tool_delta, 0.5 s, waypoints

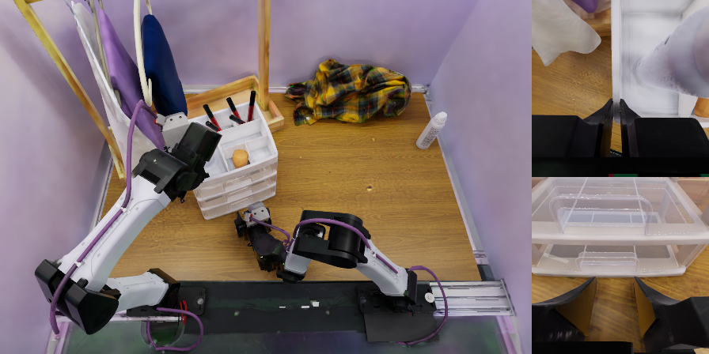R -55 934 415, -37 6 93, 93 -3 37, 49. L -190 716 422, -27 70 66, 93 0 38, 8. Camera 958, 0 87 50, 100 0 0

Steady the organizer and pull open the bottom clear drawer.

R507492506501502503501 L497501501500498500492
